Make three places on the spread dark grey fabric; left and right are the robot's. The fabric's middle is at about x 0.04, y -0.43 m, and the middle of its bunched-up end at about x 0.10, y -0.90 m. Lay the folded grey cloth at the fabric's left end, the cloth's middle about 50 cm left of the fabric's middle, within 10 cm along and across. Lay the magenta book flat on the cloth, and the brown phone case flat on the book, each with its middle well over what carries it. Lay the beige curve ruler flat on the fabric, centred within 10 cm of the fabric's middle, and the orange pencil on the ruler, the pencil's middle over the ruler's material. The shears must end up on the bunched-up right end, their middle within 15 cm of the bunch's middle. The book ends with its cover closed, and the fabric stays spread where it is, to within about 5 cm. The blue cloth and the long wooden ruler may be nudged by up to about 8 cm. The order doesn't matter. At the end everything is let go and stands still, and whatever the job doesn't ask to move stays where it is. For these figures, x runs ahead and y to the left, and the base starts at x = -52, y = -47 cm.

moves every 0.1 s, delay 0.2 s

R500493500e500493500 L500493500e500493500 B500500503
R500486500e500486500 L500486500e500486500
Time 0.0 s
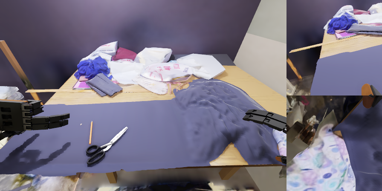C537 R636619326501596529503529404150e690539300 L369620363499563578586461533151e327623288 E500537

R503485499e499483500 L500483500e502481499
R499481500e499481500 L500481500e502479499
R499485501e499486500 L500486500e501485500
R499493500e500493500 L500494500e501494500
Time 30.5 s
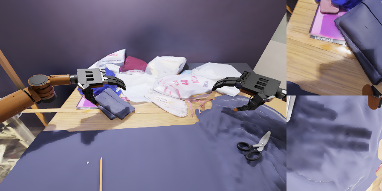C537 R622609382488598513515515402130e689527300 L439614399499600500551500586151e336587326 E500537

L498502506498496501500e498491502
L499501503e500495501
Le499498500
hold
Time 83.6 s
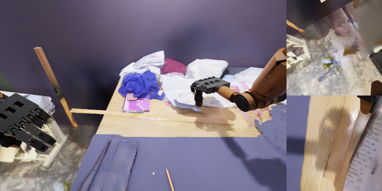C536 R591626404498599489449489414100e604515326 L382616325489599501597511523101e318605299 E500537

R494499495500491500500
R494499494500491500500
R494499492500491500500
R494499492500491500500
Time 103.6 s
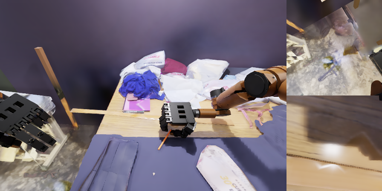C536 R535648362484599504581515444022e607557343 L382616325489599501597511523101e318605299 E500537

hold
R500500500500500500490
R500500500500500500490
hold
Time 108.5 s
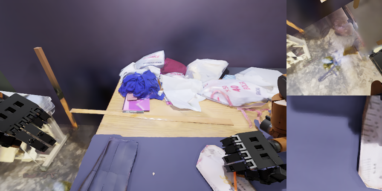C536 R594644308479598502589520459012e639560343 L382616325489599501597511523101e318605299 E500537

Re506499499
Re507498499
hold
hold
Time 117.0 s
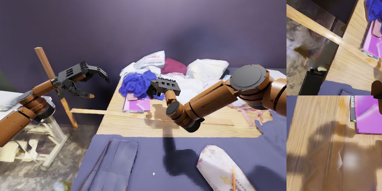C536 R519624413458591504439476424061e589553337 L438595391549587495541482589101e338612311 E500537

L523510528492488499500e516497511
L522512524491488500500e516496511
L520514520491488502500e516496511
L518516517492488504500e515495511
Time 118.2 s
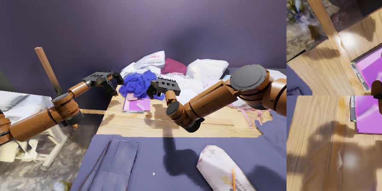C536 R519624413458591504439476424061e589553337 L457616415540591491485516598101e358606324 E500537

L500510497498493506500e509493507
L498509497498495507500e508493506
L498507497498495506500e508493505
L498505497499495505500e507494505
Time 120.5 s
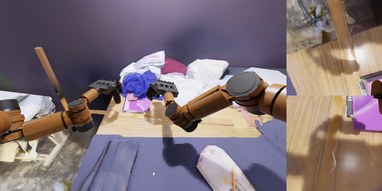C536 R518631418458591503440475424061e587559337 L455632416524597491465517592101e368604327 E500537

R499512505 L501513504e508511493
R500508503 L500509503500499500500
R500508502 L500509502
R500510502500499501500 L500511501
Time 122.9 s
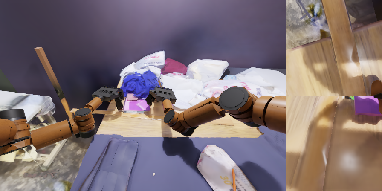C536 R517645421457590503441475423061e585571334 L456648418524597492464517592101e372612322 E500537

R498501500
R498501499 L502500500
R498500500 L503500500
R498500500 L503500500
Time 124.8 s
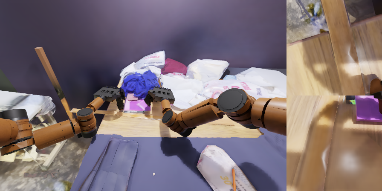C536 R515645421457590503441475423061e583572333 L459648418524597492464517592101e375612322 E500537

R499500500
hold
R499500499 L501500500
hold
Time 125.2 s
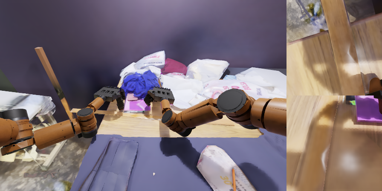C536 R515645421457590503441475423061e582573333 L459648418524597492464517592101e375612322 E500537

R499500500
hold
R499501500
hold
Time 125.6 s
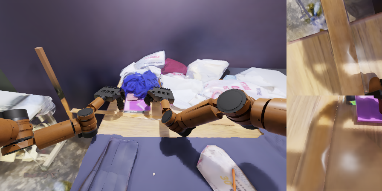C536 R515645421457590503441475423061e582573333 L459648418524597492464517592101e375612322 E500537

hold
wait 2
R499497499499500500500 L500497500498500500500
R499495500497500500500 L501494500496500500500
R499494499496500500500 L502493499496500500500
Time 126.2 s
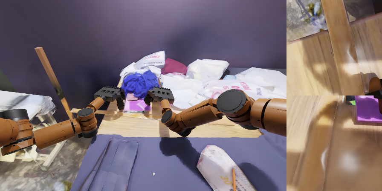C536 R515645421458590503441475423061e582573333 L459648418524597491464517592101e375611322 E500537

R499493497496500500500 L501493497497500500500
R499496492 L501495492
R499498488 L501498487
R499500486 L501501485
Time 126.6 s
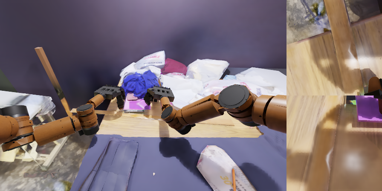C536 R515643419458591498441471425061e583569334 L459645417523596486463522590101e375609324 E500537

R499499486 L501501486
R499499486 L500500486
R499500486 L500500486
R499500486 L501500486
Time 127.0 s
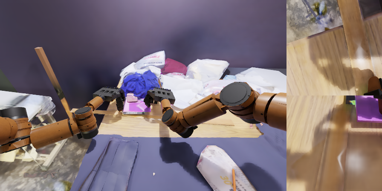C536 R515643414458591498441471425061e584567335 L459645412523596486463522590101e373611322 E500537

R499499486 L501500486e499509492
R498499487 L500500486e499509491
R498500487 L501500485
R499500486 L501500486
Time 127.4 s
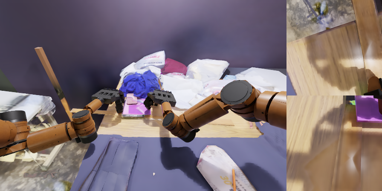C536 R515643408458591498441471425061e584565335 L459645406523596486463522591101e372613320 E500537

R499500485 L501500486
R499499486 L500500485
R499499486 L500500485
R499500486e501504501 L501500486
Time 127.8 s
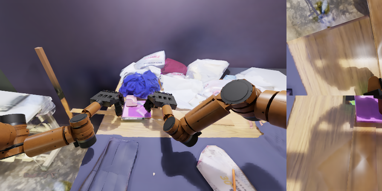C536 R514643401458591498441471425061e584565335 L459645399523596486463522590101e371615318 E500537

R498500492e502505501 L501500492
R499499492501500501500 L501499492
R499497488 L500497488501500500500
R499497486501500500500 L501497486
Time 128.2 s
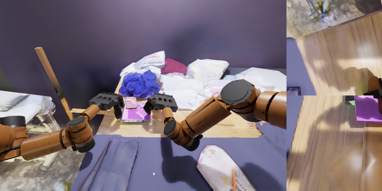C536 R514643397458591498441471425061e584565335 L459645395523596486463522590101e370617316 E500537

R499497491 L501498491
R498493490501500500500 L501493491502500499500
R498487487502500500500 L500488487
R498484488502499500500 L500485487502500500500
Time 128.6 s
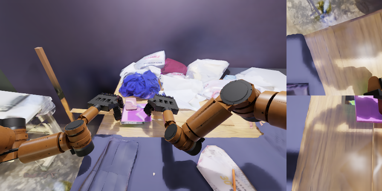C536 R514642392458591500440472425061e584564334 L459643390523596488463520591101e369618315 E500537

R499482490502499500500 L501482489
R499480492 L502481492501501500500
R499479494501500501500 L502480494501501499500
R499487498 L501488497
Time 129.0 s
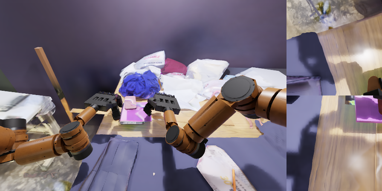C536 R514635388458591502441475423061e583561334 L459637386523597491463518591101e369618315 E500537

R499496500 L501496499
hold
hold
hold
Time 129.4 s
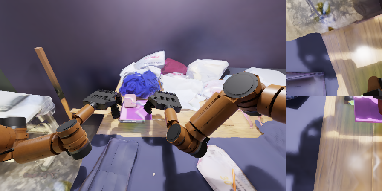C536 R514631387458591503441475423061e583558334 L459633385523597491464517592101e369617315 E500537

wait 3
B495501501
B490502502
B485502502
B481503502
B479503502
B479503503
B479503503
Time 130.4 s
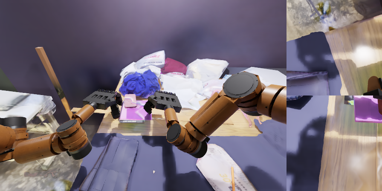C537 R511628386458591502442475423061e580555335 L455630383524597492462517591101e367615313 E500537

B479503503
B479503503
B479503503
B479503503
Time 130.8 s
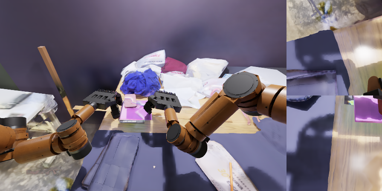C537 R515630391458591502441475423061e584557339 L459632388524597491463517591101e370616319 E500537

B479503503
B479503503
B479504503
B479504503
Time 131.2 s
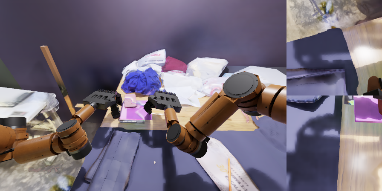C536 R513631389458591502442475423061e583558338 L458633387524597491463517591101e369617317 E500537

B479504503
B478503503
B478503503
B478503503
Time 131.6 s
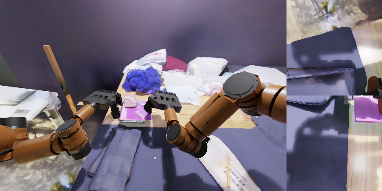C537 R511633385458591503440475424061e580560332 L456635384523597491464517592101e366620315 E500537

B479503503
B479503503
B479503503
B479503503
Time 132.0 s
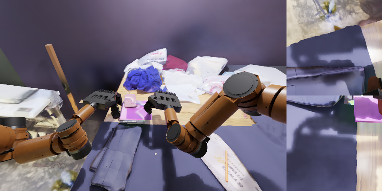C537 R510631390458591503441475423061e579558338 L454634388523597491463517591101e365618319 E500537

B479503503
B479503503
B479503503
B479503503
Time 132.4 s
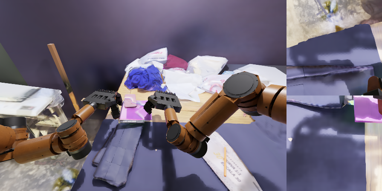C537 R513631386458591502442475423061e583558335 L458633383524597491462517591101e369617313 E500537

B479503503
B479503503
B479503503
B479503503
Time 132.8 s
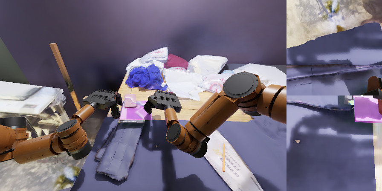C536 R514629387458591501444475421061e585556338 L459631383524597492459517590101e372615310 E500537

B479503504
B479503504
B479503503
B479503503
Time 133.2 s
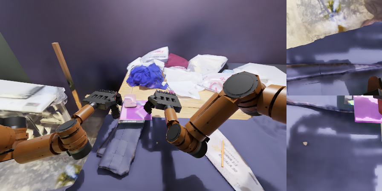C536 R512630387458591503441475423061e581557335 L457632385524597491463517591101e367617315 E500537

B479503503
B479503503
B478503503
B478502503
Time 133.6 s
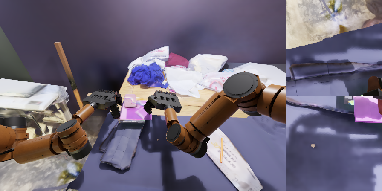C537 R515629387458591502441475423061e584556335 L460631385524597491463517591101e370615315 E500537

B478502503
B479502503
B479502503
B479502503
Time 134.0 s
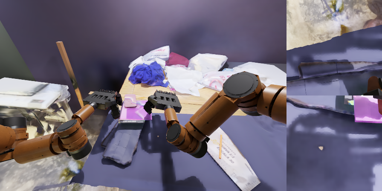C537 R516632382458591503441475423061e585559330 L460634379524597491463517591101e371619310 E500537

B479502503
B479502503
B479502503
B479502503
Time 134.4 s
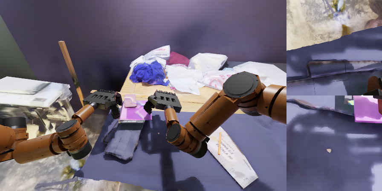C537 R515630387458591502441475423061e584557335 L460632384524597491463517591101e371617315 E500537

B478502503
B478501504
B478501504
B478501503
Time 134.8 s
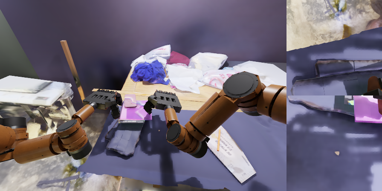C537 R514630387458591503441475423061e584557335 L459632385524597491463517591101e370616316 E500537

B479501503
B479501503
B479501503
B479501503
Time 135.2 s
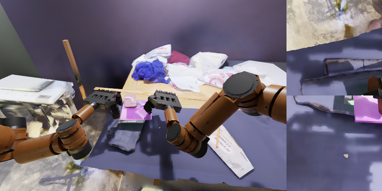C536 R517626389458591502442475423061e586553337 L461628386524597491463517591101e372612316 E500537

B479501503
B479501503
B479501503
B478501503
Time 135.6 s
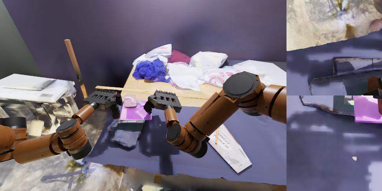C537 R516631388458591503440475424061e584558334 L460633386523597491465517592101e370618319 E500537

B478501503
B478501503
B478501503
B479501504
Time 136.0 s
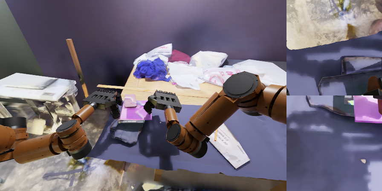C537 R511630386458591502442475422061e581557335 L456632383524597492462517591101e367616312 E500537

B479501504
B479501503
B479501503
B479501503
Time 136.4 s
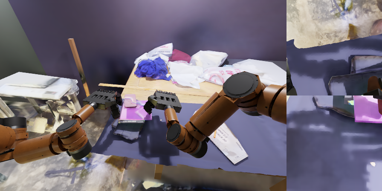C537 R513634385458591502442475423061e582561334 L457636382524597492462517591101e369621312 E500537

B478501503
B483501503
B488500502
B493500501
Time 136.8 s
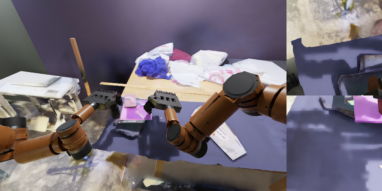C536 R513630387458591503441475424061e582557335 L458632385523597491464517592101e368616317 E500537

hold
hold
hold
hold
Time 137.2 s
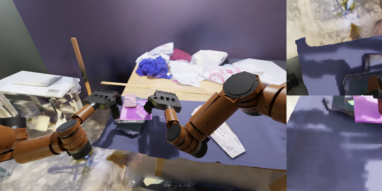C537 R511636384458591503441475423061e580563332 L456638381524597491463517591101e366622312 E500537

R499503500 L500503500
R499505500 L500505500
R499505499 L501505500
R499504499 L501505500
R498504500 L501505499
R498504500 L500504499
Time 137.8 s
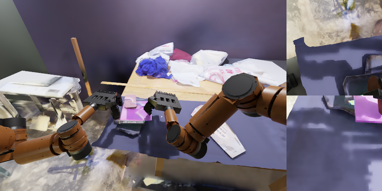C537 R511638384458591503441475423061e580564331 L456640381524597491463517591101e366623311 E500537

R499503499 L501503499e497495504
R499503499 L501503500e497494505
R499503500 L500502500
R499503500 L500502500
